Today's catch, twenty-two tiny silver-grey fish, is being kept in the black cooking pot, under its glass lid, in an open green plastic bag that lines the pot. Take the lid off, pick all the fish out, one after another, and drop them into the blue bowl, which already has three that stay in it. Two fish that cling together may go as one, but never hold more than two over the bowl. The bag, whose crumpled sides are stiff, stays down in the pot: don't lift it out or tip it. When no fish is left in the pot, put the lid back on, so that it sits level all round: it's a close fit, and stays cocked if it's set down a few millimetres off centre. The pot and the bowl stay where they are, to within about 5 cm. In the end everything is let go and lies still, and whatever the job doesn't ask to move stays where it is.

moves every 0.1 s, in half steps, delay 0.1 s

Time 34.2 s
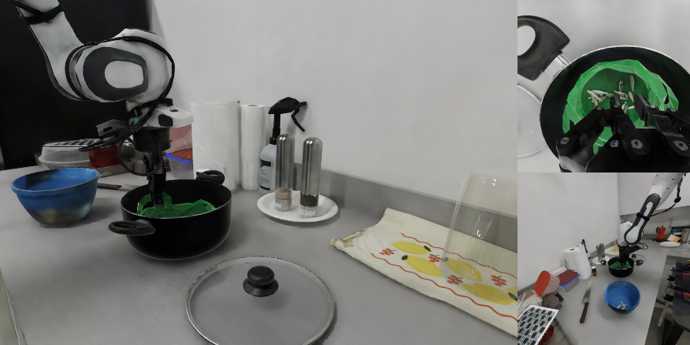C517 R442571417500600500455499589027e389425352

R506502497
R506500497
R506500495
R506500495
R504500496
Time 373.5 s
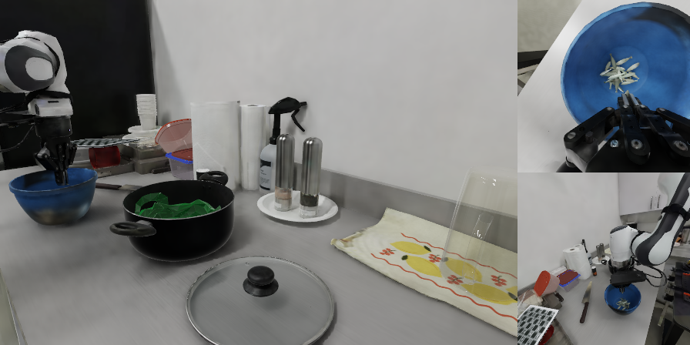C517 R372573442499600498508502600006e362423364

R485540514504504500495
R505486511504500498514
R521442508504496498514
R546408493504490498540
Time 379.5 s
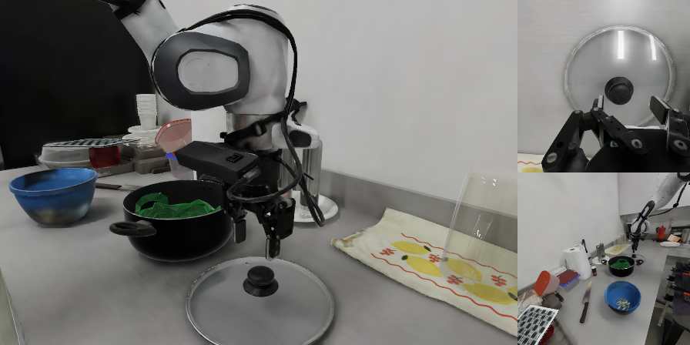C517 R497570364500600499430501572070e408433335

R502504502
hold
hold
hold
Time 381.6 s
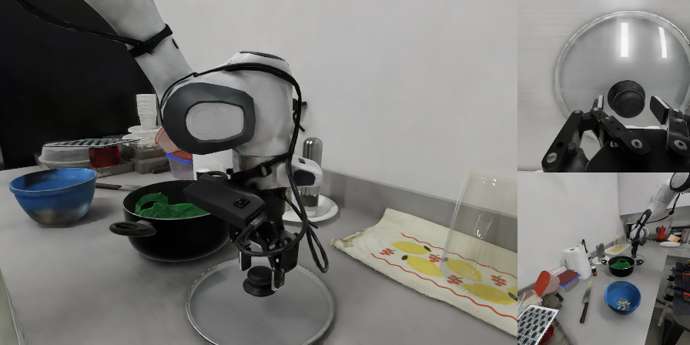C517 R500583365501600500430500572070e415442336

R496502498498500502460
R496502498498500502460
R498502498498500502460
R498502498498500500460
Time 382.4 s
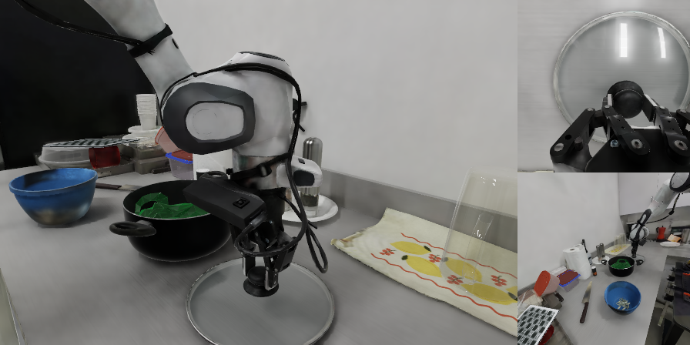C517 R499583365500600500430500572046e414441336

R500394500
R502372500
R502362500
R494362503
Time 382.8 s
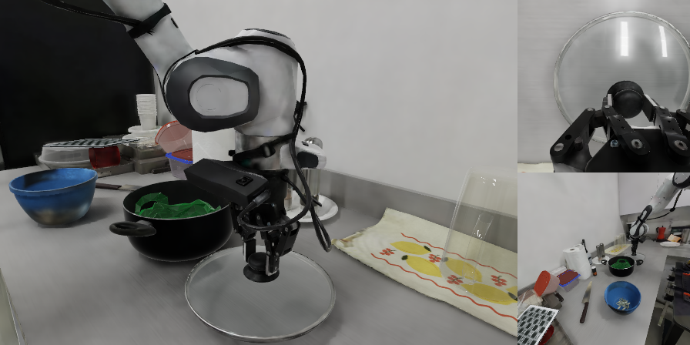C517 R500572365498600500430499572046e411436335

R485366508
R470380521
R457390533
R443412548
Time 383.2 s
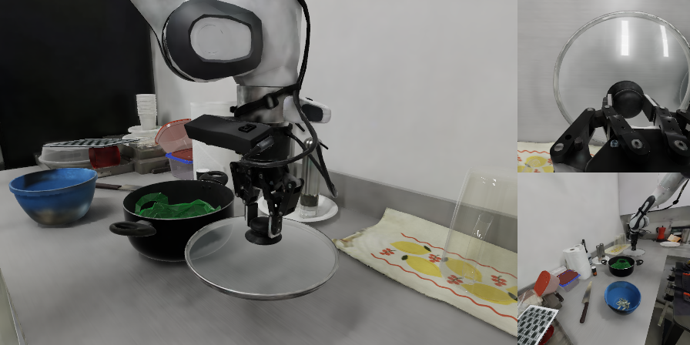C517 R499558368498600500429499571046e405429334

R434428560
R427448564
R427460564
R428468562497504494490
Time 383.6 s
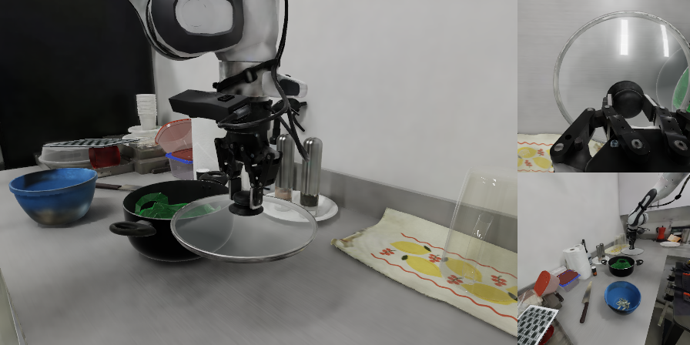C517 R490553378497600500429498571046e399425335

R432470562499504494490
R436470561499504492490
R440468563499504492490
R443468565499504490490
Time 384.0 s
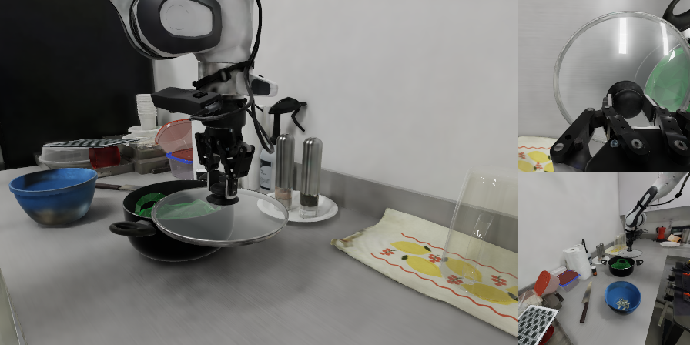C517 R479553389495600500429497571046e396423338

R443468567501504490490
R443468567501504488490
R443468567501504488490
R445470566501504488490
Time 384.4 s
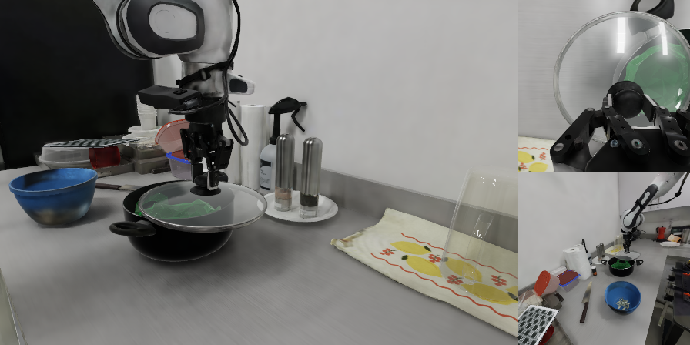C517 R470553400495600499429497571046e393422341

R445470566501504490490
R463470546501504490490
R468470542501504490490
R474470535503504490490
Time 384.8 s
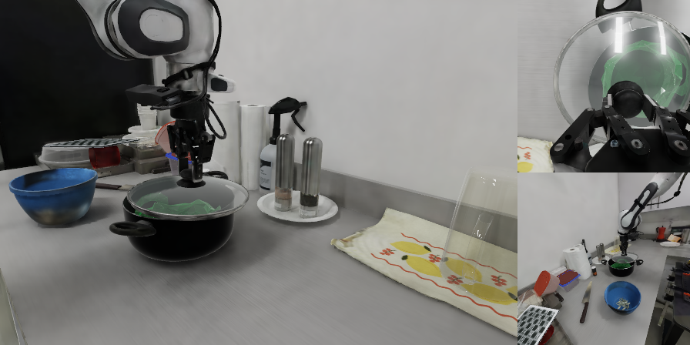C517 R461553409495600499429497571046e390422344

R475470533503504490490
R481470526503504490490
R484470524503504490490
R488470521503504488490
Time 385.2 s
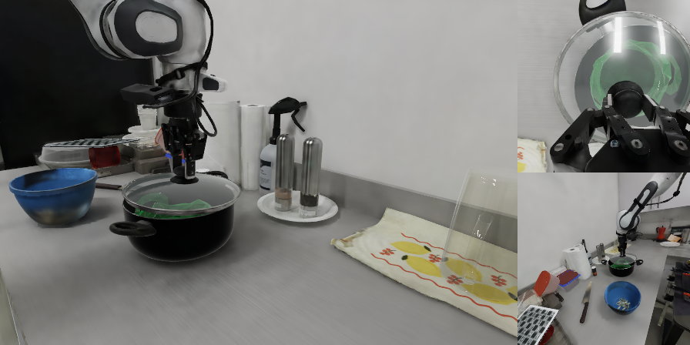C517 R457553413495600499430497571046e389422345

R490470519503502488490
R490470519501502490490
R490470517503502490490
R492470517503504490490
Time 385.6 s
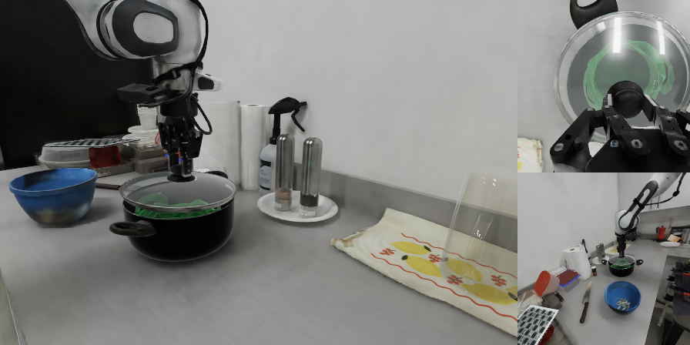C517 R455553416495600499429498571046e388422346

R492470517503504490490
R494470515503504490490
R499472510503504490490
R503472506503504490490
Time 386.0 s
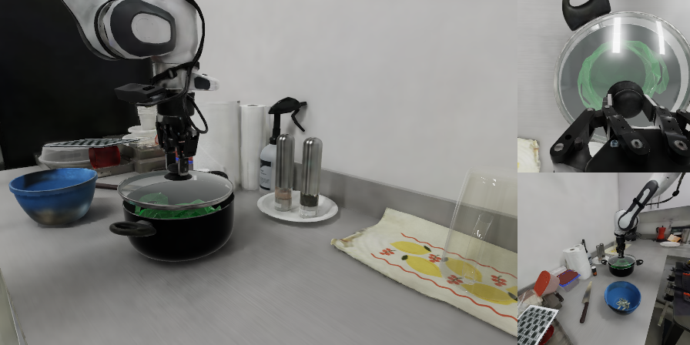C517 R453553418495600499430498571046e388422346

R504472504503502490490
R506472503503502490490
R506472503503502490490
R502474502501502492490
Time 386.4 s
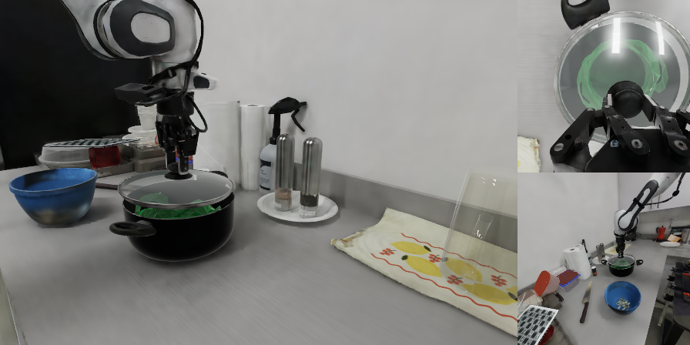C517 R454552419497600499430499571046e387421346

R498480498501502494490
R498488498
R500496496
R502502498
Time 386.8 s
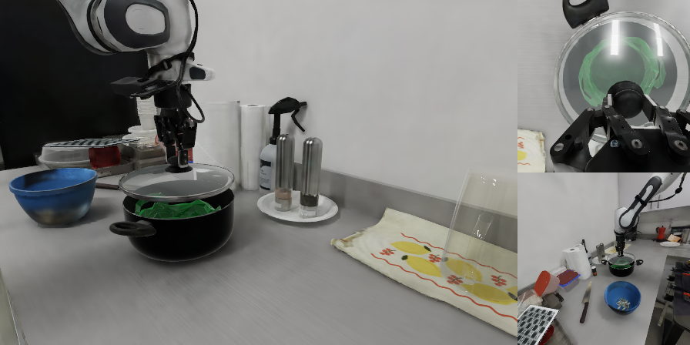C517 R453548419500600500430500572046e385420345

R504506500
R506506499
R506504501
R506504501
R504504502
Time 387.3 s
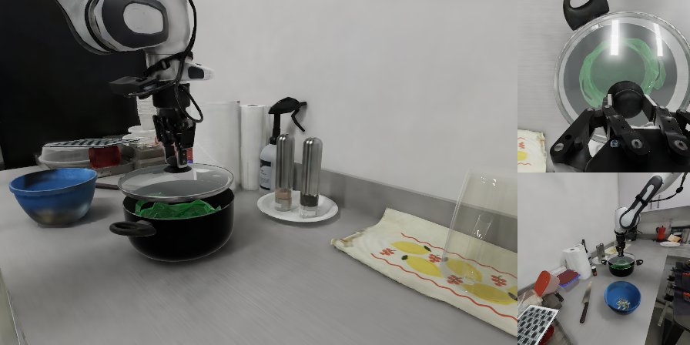C517 R453549418500600500430500572046e385419345

R504504504
R502504504
R502504504
R503516506
R503526506
R503536506
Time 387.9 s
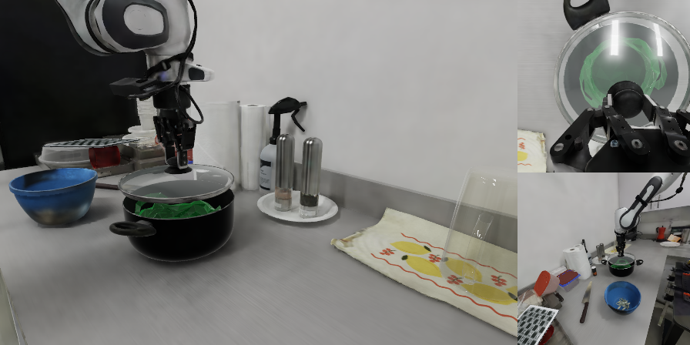C517 R453550418500600500430500572046e386420345

R505538506
R505532506
R505520506
R505508506
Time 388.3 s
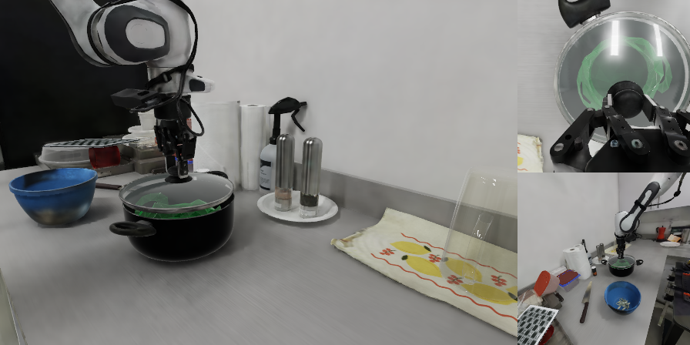C517 R453555418500600500430500572046e388422347

R505500506
R505498506
R502498504
hold
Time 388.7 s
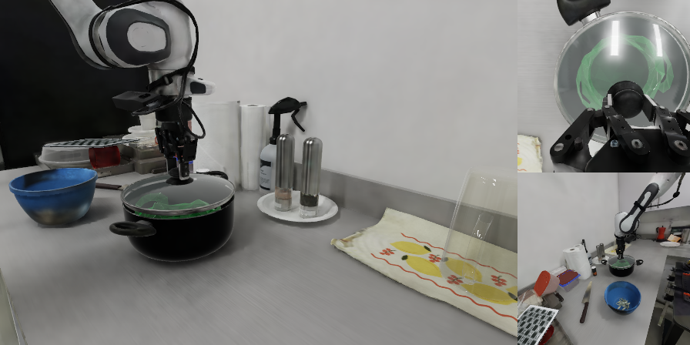C517 R454555419501600500430500572046e388422347

hold
R498504498
R500504498
hold
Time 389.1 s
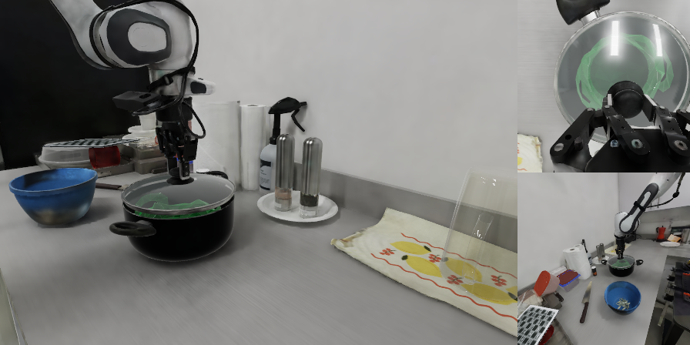C517 R454556419500600500430500572046e388422348

R500504498
R500504500
R498506500
R500508500
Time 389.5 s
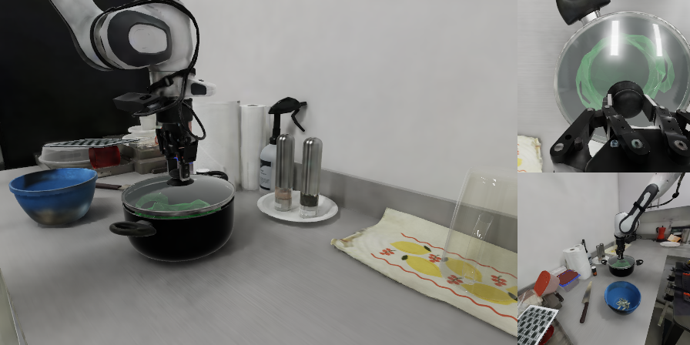C517 R454556419500600500430500572046e389423348

R500508500
R500510500
R500510502
R500510502
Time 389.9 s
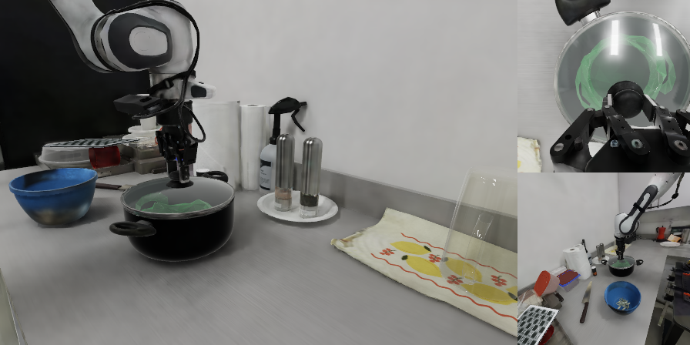C517 R454558419500600499430500572046e389423348

R502510502
R502510502
R502508502
R500506502
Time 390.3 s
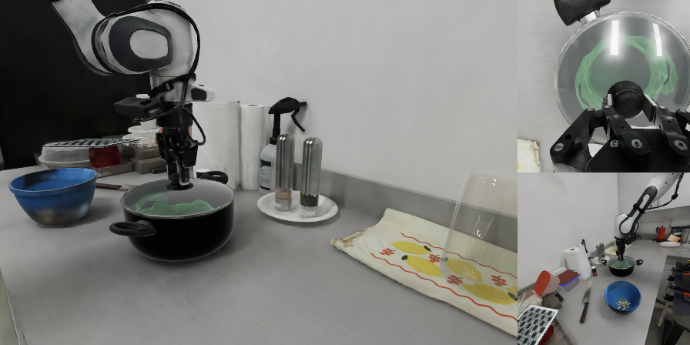C517 R454559419500600499430500572046e389424349

R500506502
R500506502
R500504502
R500504502
R500504502
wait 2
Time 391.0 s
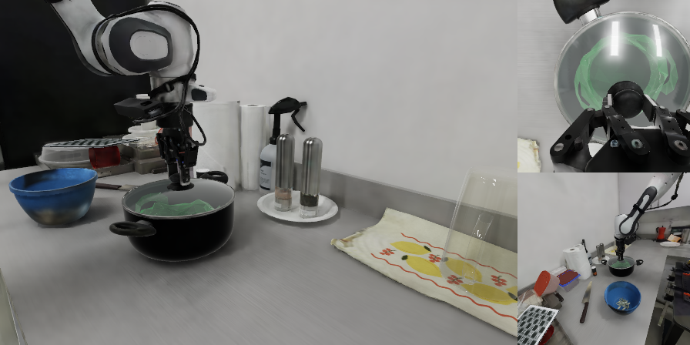C517 R454559419500600500430500572046e389424349

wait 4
R498502498500500500520
R498502498500500500520
R498492498500500500520
R496482496498500502512
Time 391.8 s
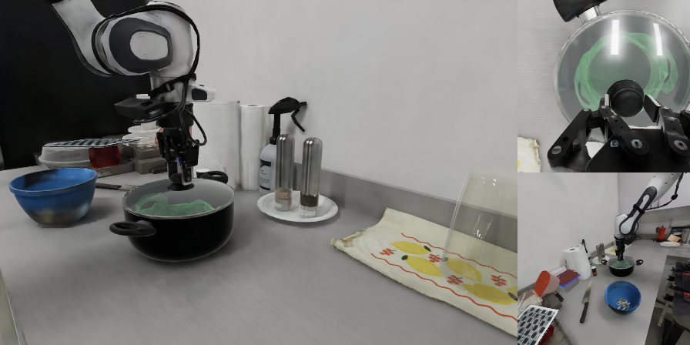C517 R454559419501600500430500572059e389424349

R495470494
R495458494
R491434493
R485414492
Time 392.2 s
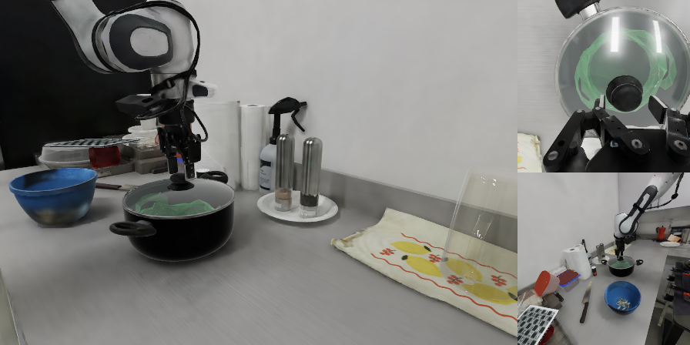C517 R455555420502600501430500572066e388422348

R466412506
R446416520496500504500
R425440534497500506500
R412460544497500506500
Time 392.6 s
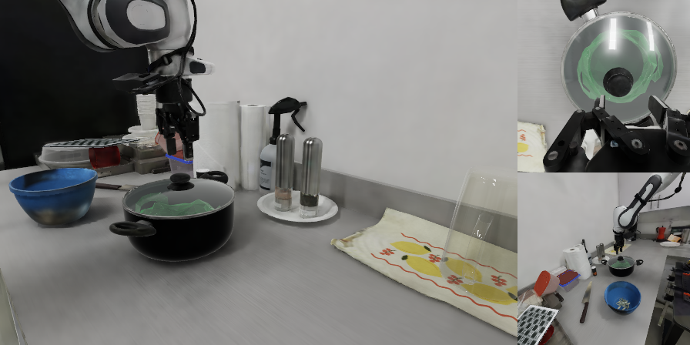C517 R452544424503600501430501572066e384419346

R408476546497500506500
R408484544497500506500
R412484542495500507500
R414482540495500507500
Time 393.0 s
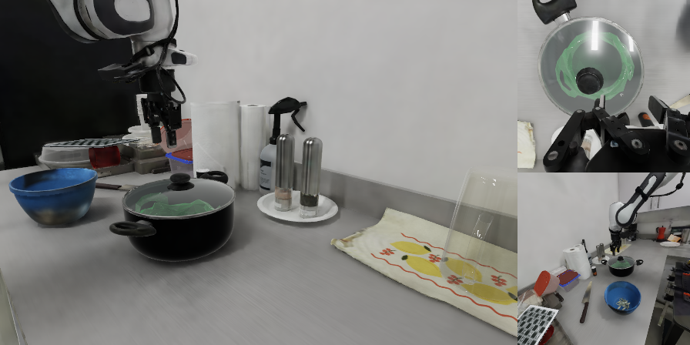C517 R440542434502600502430500572066e380418347

R438484523494500505500
R446482520494500505500
R454482517494502505500
R454482517494502505500
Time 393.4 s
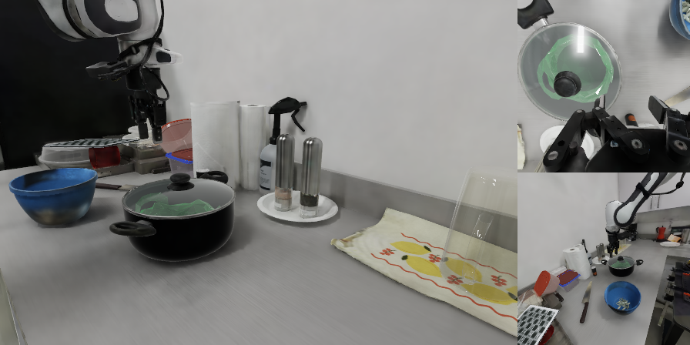C517 R432541440502600502430500572066e378418349

R461484510494500505500
R465486508494500505500
R468488505494500505500
R472488503494500503500
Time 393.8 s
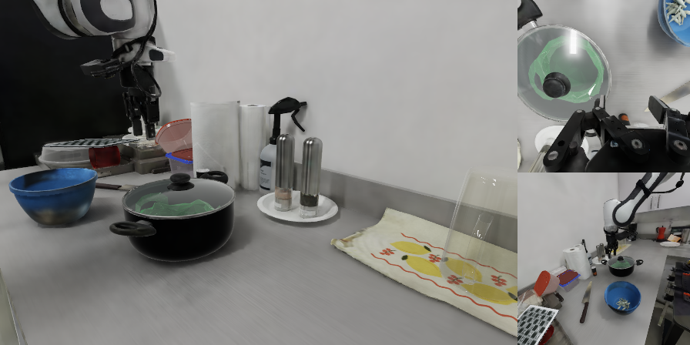C517 R428540443501600503431499572066e376418349

R472490503494500503500
R474490503492498505500
R474490501492498505500
R476490503494500505500
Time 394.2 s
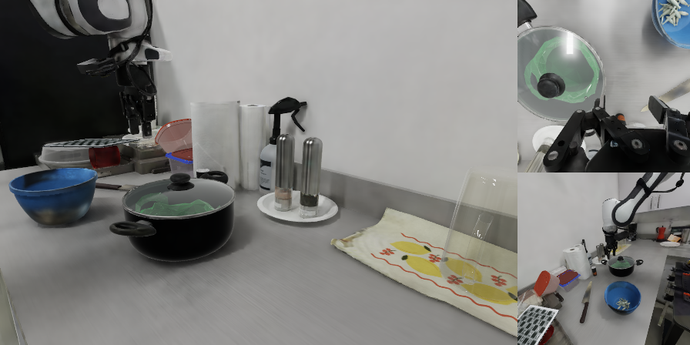C517 R425539445502600502430500572066e376418350

R478492500494500505500
R482494498494500505500
R487496493494500505500
R489496491494500505500
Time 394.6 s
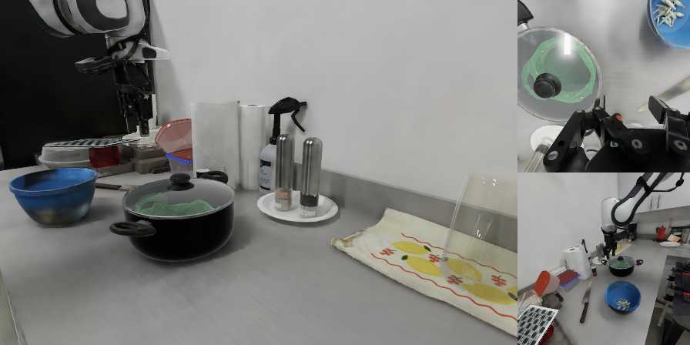C517 R423539446502600502431499572066e375418350

R491496491494500505500
R491496491494500505500
R493496493494500503500
R496496496
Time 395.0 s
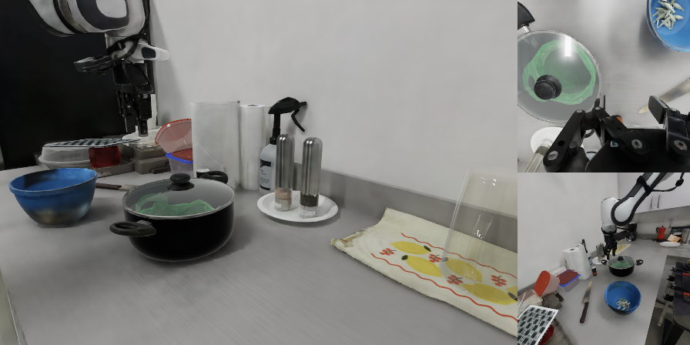C517 R422538446501600500431500572066e375418350

R498498498
R502500498
R504500498
hold
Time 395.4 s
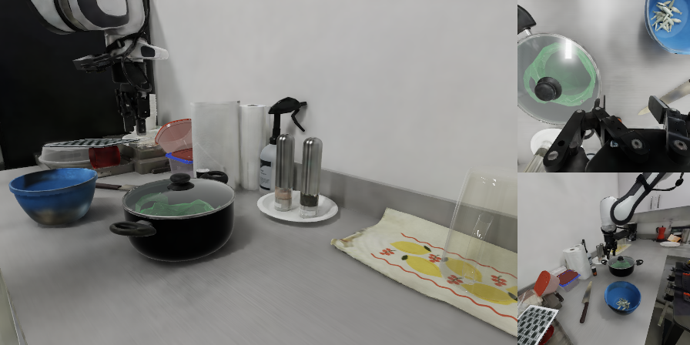C517 R422538445500600499431500572066e375418350

hold
hold
hold
hold
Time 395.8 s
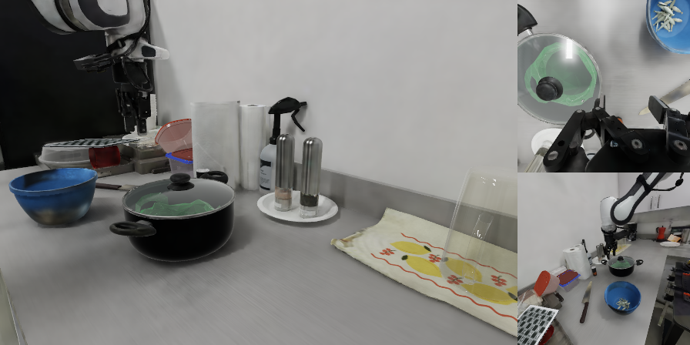C517 R422538445500600499431501572066e375418350

hold
hold
hold
hold
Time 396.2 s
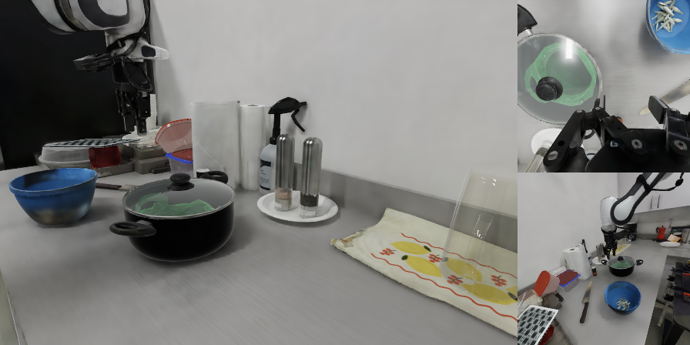C517 R422538445500600499431501572066e375418350

hold
hold
hold
hold
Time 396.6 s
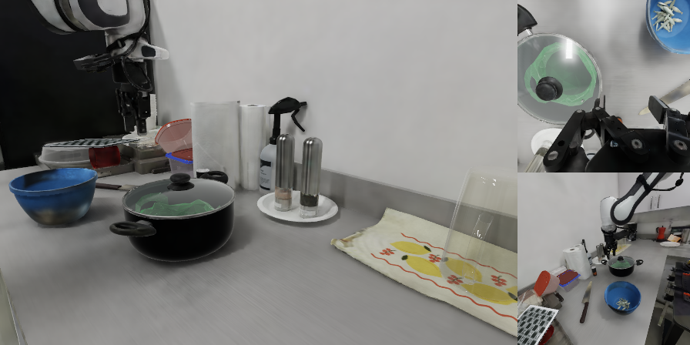C517 R422538445500600499431501572066e375418350

hold
hold
hold
hold
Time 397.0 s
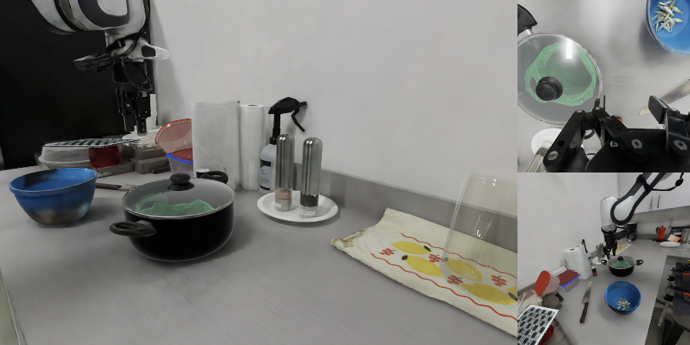C517 R422538445500600499431501572066e375418350

done
